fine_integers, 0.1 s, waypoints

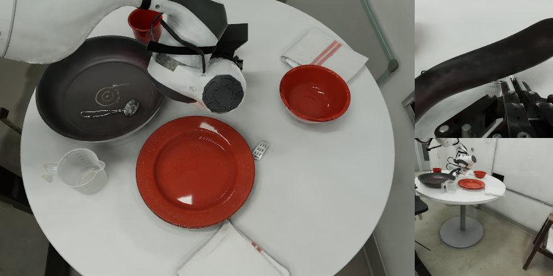R 762 205 24, 6 79 -61, 100 -8 -1, 6. Camera 694 -344 640, 4 45 -89, 100 -7 1
76242,20531,2360,-17499,-16073,-8514,588

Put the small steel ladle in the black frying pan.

76511,20286,2184,-17575,-16296,-8598,12
